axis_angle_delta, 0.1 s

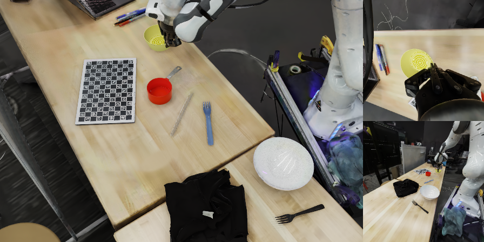R 441 -441 45, 5 -24 -97, -28 93 -25, 4. Camera 681 569 1030, -16 -55 -82, -96 28 0

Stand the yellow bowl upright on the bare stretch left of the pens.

position: 0.3 -0.5 -0.5; rotation: -0.24 -0.65 0.72 1.3; gripper: 0.0
